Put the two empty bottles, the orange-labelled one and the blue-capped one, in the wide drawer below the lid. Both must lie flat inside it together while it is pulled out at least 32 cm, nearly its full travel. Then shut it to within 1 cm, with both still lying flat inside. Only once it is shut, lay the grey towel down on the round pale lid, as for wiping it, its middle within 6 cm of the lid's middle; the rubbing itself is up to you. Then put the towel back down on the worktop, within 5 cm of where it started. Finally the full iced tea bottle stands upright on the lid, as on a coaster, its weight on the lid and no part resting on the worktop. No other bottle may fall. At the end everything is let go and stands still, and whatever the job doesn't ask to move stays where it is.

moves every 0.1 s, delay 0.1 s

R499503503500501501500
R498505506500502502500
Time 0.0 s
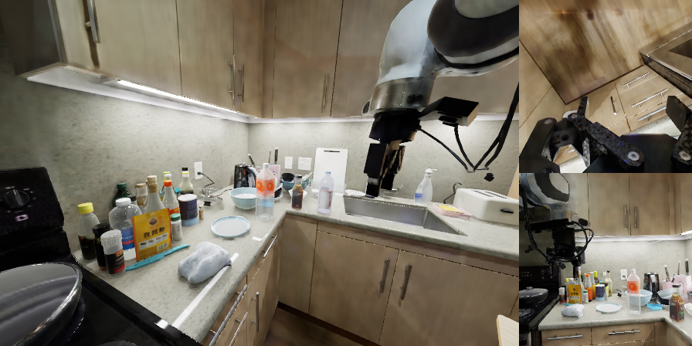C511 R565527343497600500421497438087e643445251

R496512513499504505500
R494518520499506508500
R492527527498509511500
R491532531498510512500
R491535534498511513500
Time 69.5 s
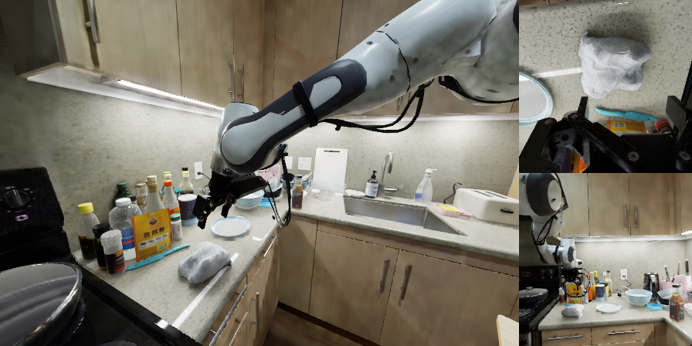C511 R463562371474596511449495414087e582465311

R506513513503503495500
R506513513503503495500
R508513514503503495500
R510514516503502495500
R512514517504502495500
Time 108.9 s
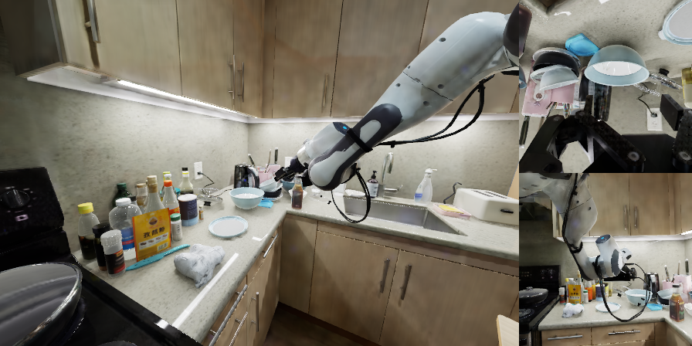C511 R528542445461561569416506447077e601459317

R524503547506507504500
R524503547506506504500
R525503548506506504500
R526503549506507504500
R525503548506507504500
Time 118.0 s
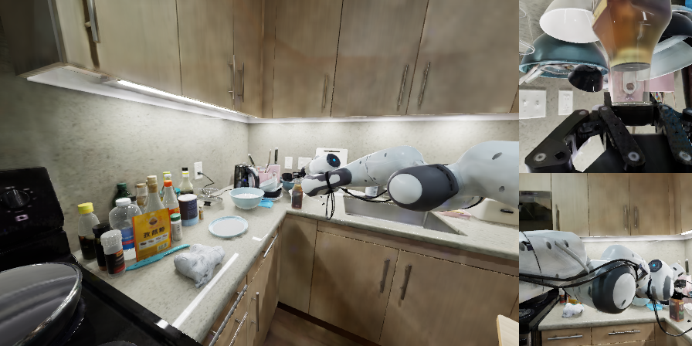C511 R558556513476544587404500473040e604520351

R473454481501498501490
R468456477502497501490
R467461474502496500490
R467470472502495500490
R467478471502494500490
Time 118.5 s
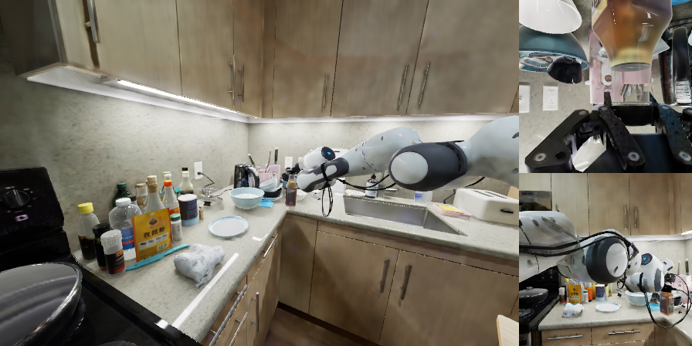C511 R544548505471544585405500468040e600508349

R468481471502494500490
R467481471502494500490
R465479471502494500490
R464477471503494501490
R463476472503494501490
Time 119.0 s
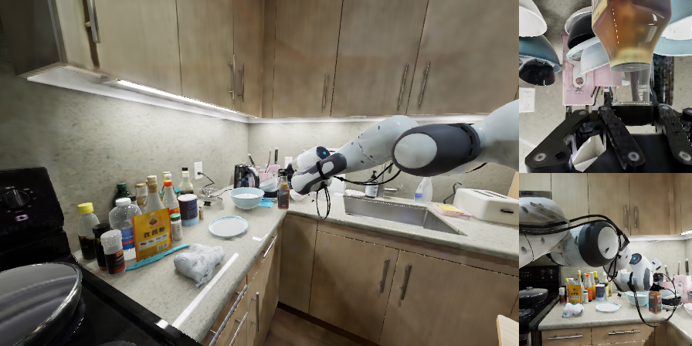C511 R530549494464545582408500460040e596499345

R463476473503494501490
R464477474503494501490
R464476474503494501490
R464476474503493501490
R464476475503493501490
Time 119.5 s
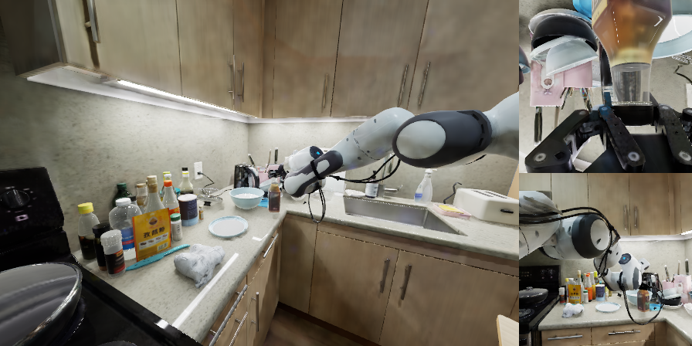C511 R515549483458546578412499453040e592495341

R464476475504493501490
R464475476504494501490
R464476476504494501490
R463476476504493501490
R463475477504493501490
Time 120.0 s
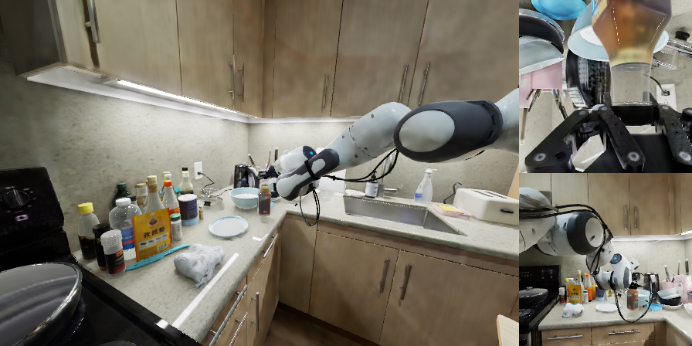C511 R498549471450546573417498444040e588492338

R464475478505493501490
R464475479505494501490
R464475478505494501490
R463475478505493500490
R463475479505493501490
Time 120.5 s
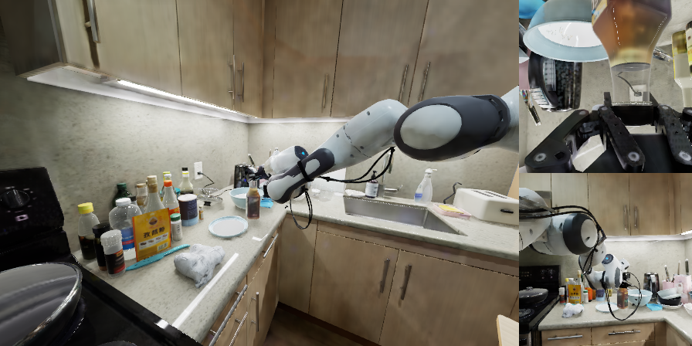C511 R485549461444546569421498438040e584492336

R463475479505493501490
R464476480505494501490
R463479481505495500490
R463481482505495500490
R464486485505497501490
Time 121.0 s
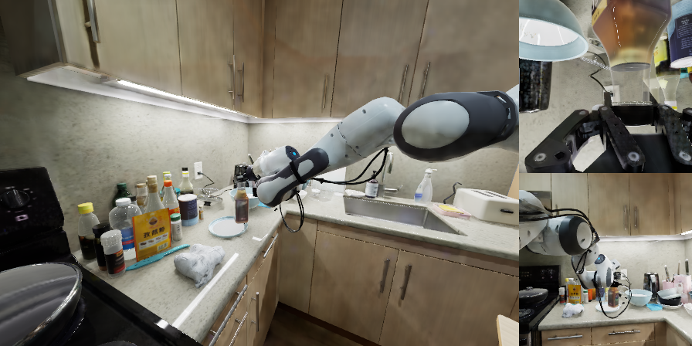C511 R470549449439546564427498432040e580492333

R469490490505499501490
R477490498504500502490
R482493503504501503490
R485493507504502504490
R487492510504502504490
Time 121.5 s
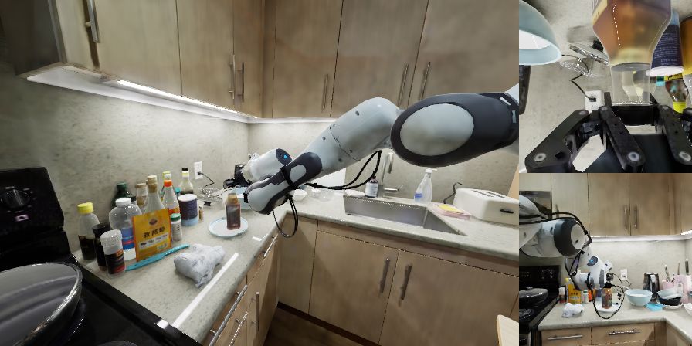C511 R463554442438548562429500429040e575494329

R488491511505502504490
R488489512505502505490
R490490512504502505490
R491493511504502505490
R492494511504502504490
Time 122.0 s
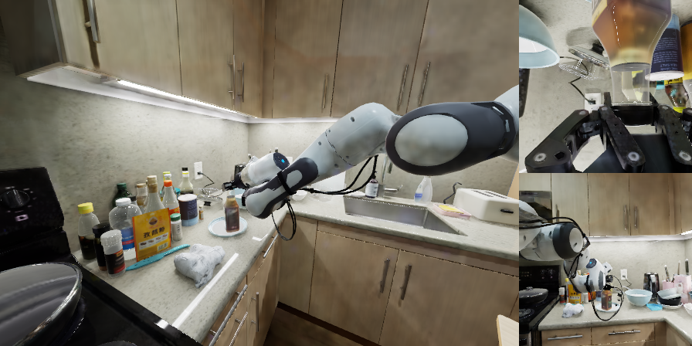C511 R462555442438546563429500430040e573496329

R493497510503502504490
R493500509503501503490
R493500509503501503490
R494500509503501503490
R494500509503501503490
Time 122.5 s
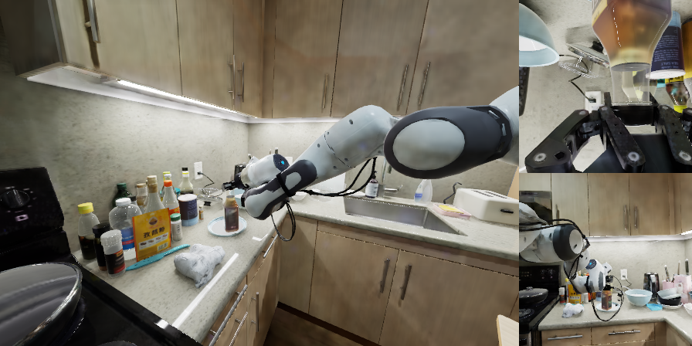C511 R461555443438545564429500430040e573497329

R494500509502501503490
R494500509502501502490
R495500508502501502490
R495500508
R496500506
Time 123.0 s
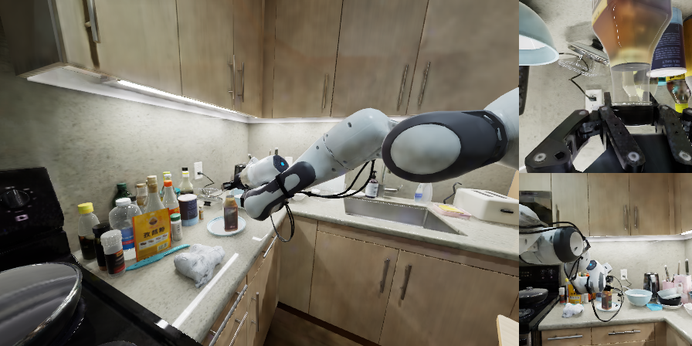C511 R460555444437543565428499430040e572499330

R497500504
R498500503
hold
hold
hold
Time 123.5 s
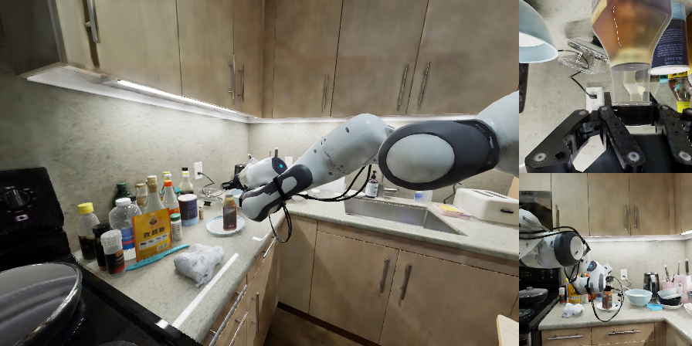C511 R459555445437542565428500431040e571501330

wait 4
R502499500
R502498499
R503497499
R505497498
R507496496
R511496495
R513496493
R514496493
R516496492
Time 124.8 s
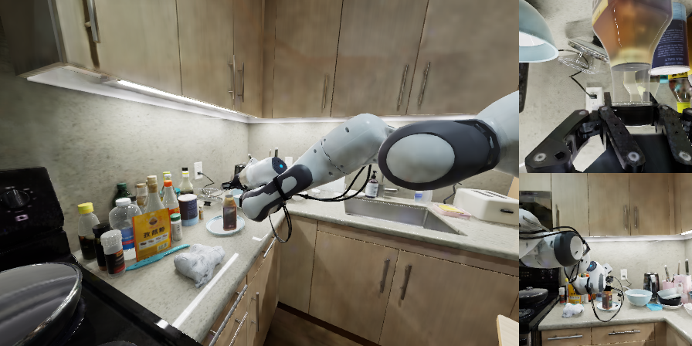C511 R460555445437542565428500430040e571501330

R517496491
R517496490
R517496490
R517496489
R515496490
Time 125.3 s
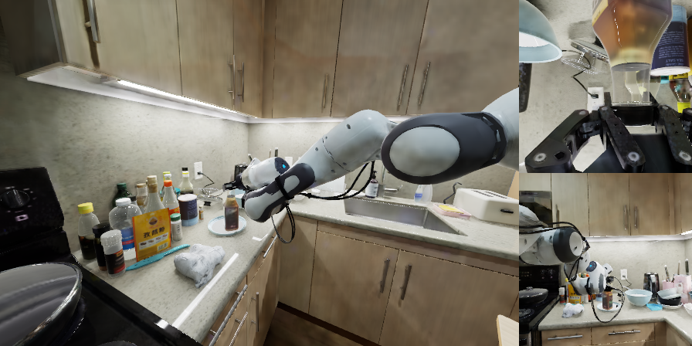C511 R463555444437542566428501431040e572498329

R513496491
R511496492
R510496492
R508496493
R505496493
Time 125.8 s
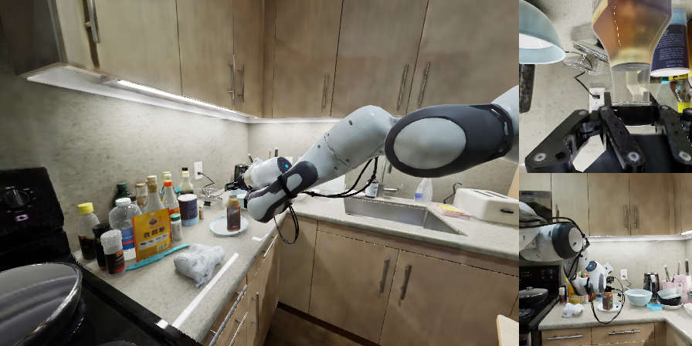C511 R466555443438543566428501431040e573495329

R502496495
R499496496
R497496498
R497496500
R497496501
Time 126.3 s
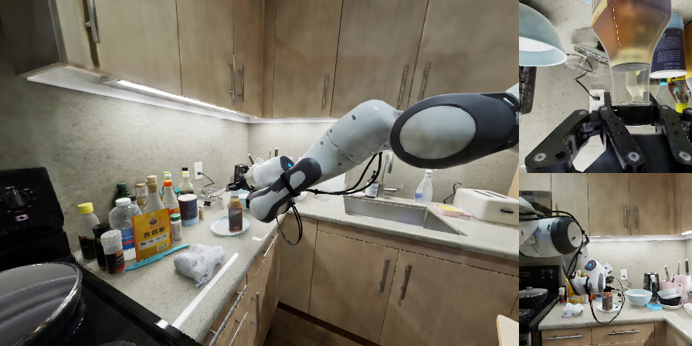C511 R466555441438544565428500431040e574492328

R497496502
R498496503
R498496503
R498496503
R498497502
R498498502
R498499502
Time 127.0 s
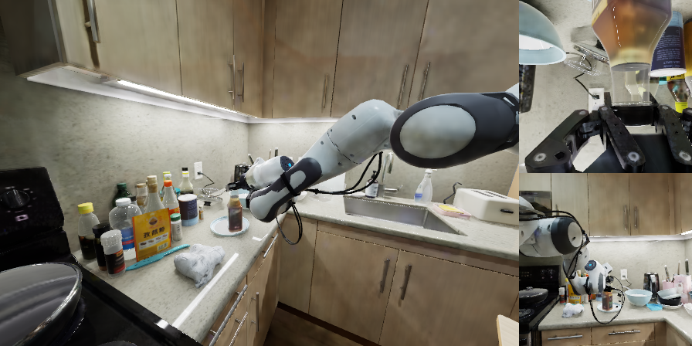C511 R466554441437543565428501430040e574492328

R498500501
hold
R499502501
R499502501
R499502501
R499502501
R499502501
R499502501
hold
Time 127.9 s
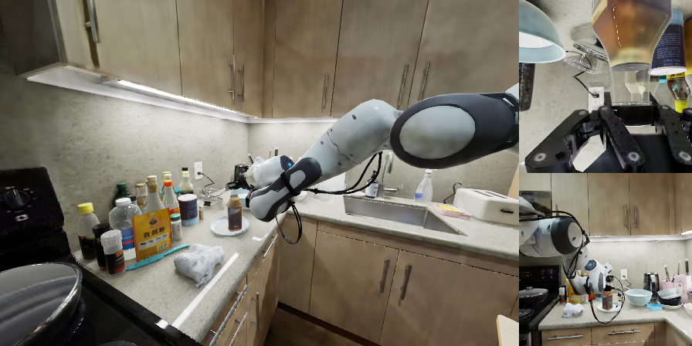C511 R466554441437543565428501430040e574493328

hold
hold
hold
hold
hold
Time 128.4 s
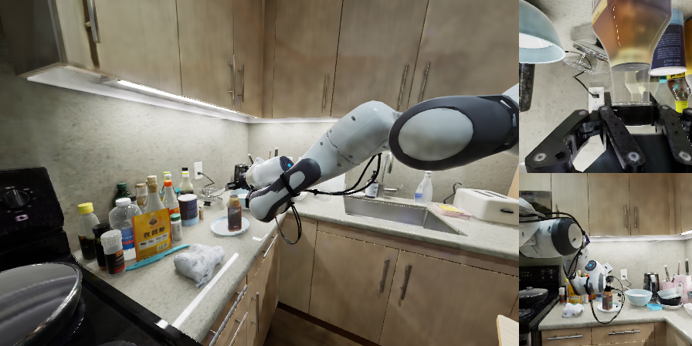C511 R466554442437542565428500430040e574493329

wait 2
R500500500
R499499501
R497499503
R495498505
R492499507
R491500508
R491501508
R492502508
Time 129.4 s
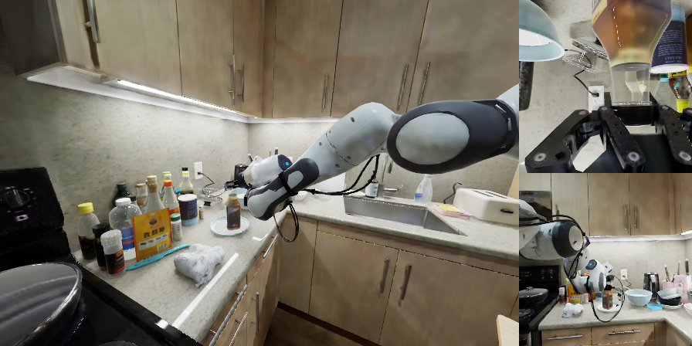C511 R464553443437542565428500431040e573495329

R493503507
R494504506
R496505504
R497505503
R498505502
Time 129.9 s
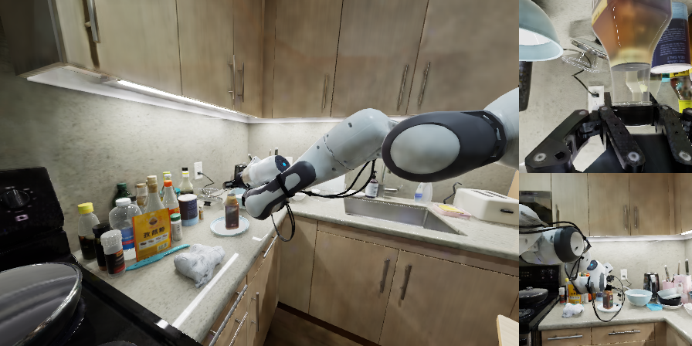C511 R462554445437542565428500431040e573498330

R498504501
R498504501
R498503501
R499502500
hold
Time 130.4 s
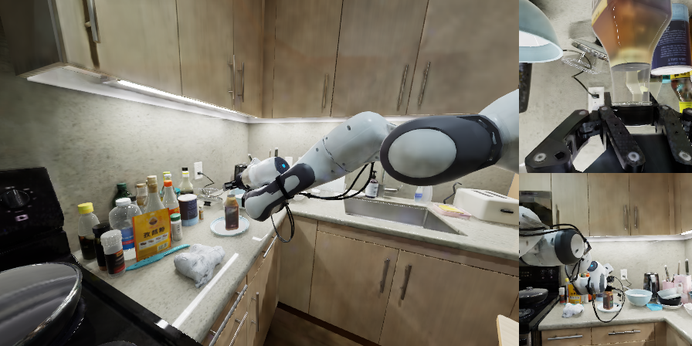C511 R462555445437542565428500431040e572500330

hold
hold
R499501500499500500537
R499501500500500500537
R500501500500500500537
R501505499499500499530
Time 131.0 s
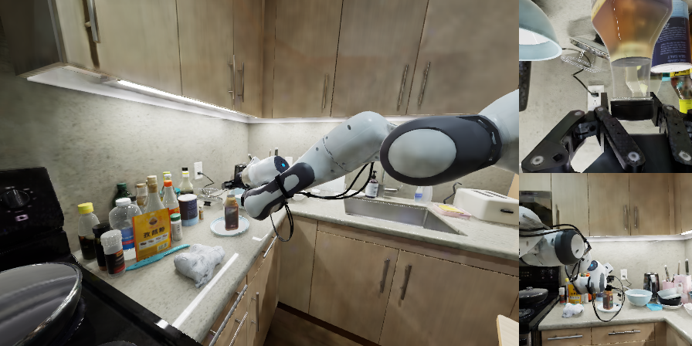C511 R461552446437541566428500431055e572500330

R503512498499500498521
R503513497498500498512
R503512498
R502509498
R502504498
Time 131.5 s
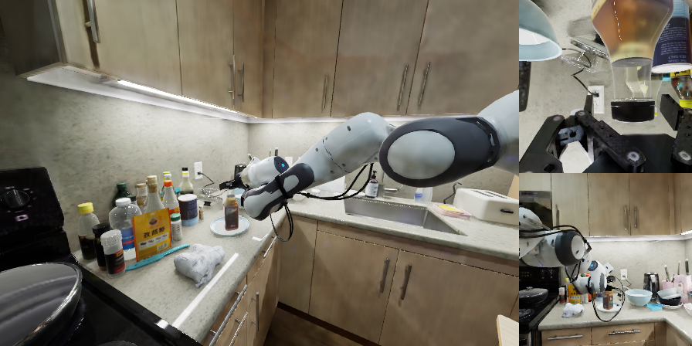C511 R461555446437542565428500431077e572500330

R501501498
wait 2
R501498499
R501498499
R503497497
R506495495
R511491489
R516487483
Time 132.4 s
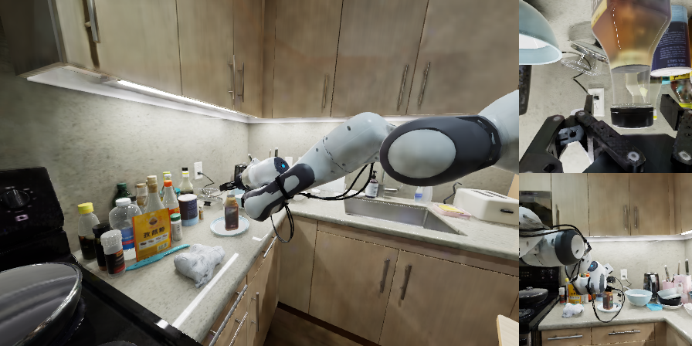C511 R462556445437543565428500431077e573498330

R523482477
R528480471
R531480470
R531481471
R529483474
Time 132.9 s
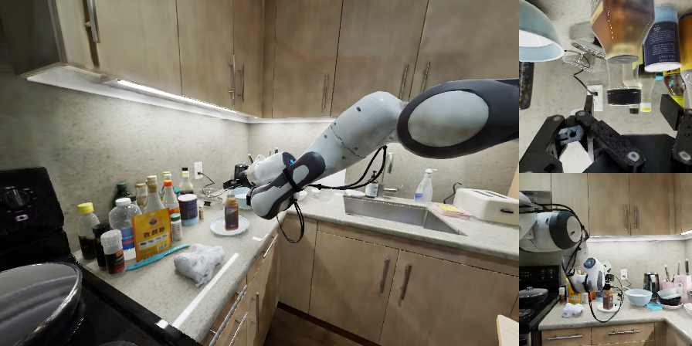C511 R469550436437543564428499430077e576486326

R522487481
R518489484
R515490487
R513490489
R512490491503501501500
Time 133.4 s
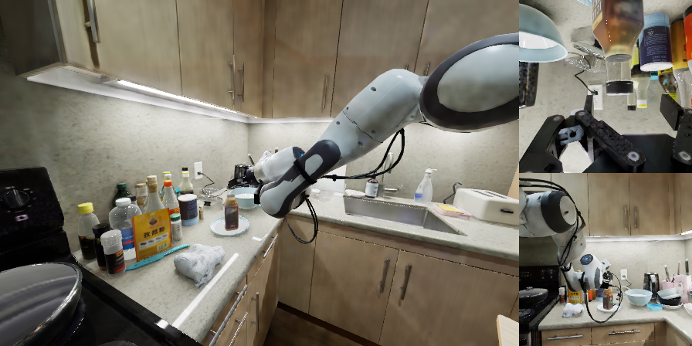C511 R474547431437545564429499430077e579477322

R511489493503501501500
R509490496503501501500
R508490496503501501500
R508490496503501501500
R507490497503501501500
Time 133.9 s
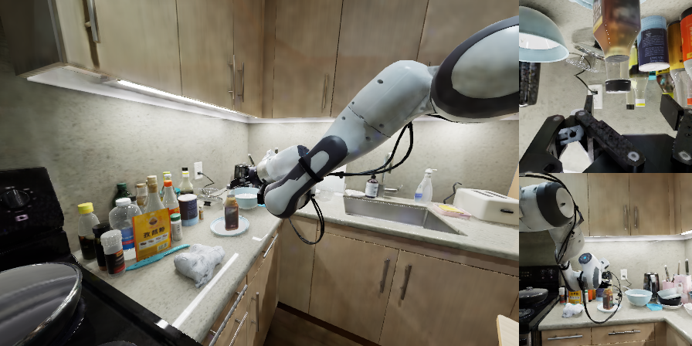C511 R477547429437545564429499430077e580474321

R506490498503501501500
R504491500503501501500
R503491502503501502500
R502492502503502502500
R502492503503502502500
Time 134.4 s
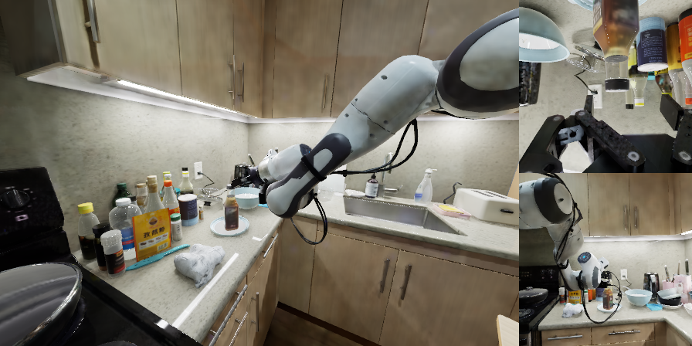C511 R478546428437545564429500430077e581473320

R502494502
R501496502
R500498501
hold
hold
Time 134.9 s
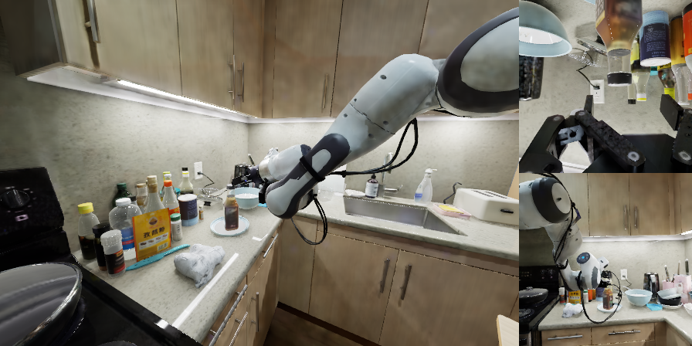C511 R478544428438542566428500431077e580473319

hold
hold
hold
hold
hold
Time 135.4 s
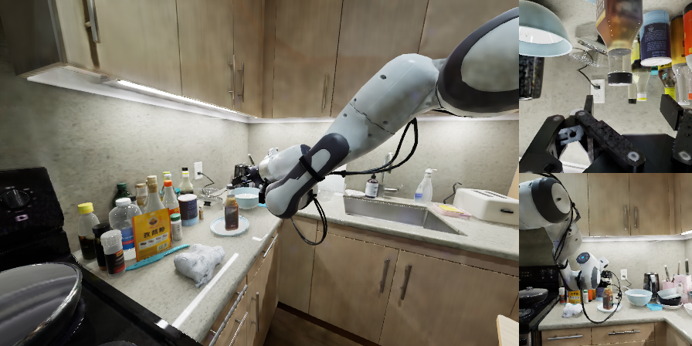C511 R478544428438542566427500431077e580473319

hold
hold
hold
hold
hold
